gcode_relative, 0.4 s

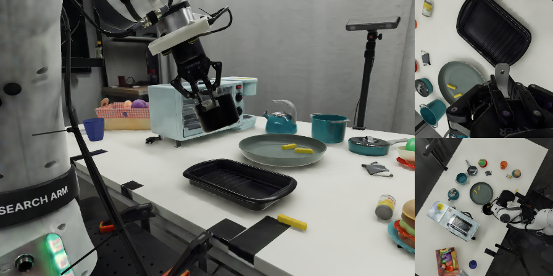R 424 105 178, 20 -28 -94, -60 72 -34, 25. Camera -63 -396 279, 67 70 -26, 72 -70 -4

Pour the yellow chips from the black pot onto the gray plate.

G91 G1 X62.2 Y-67.8 Z22.2 A-18.2 B-0.1 C7.9 S0.1
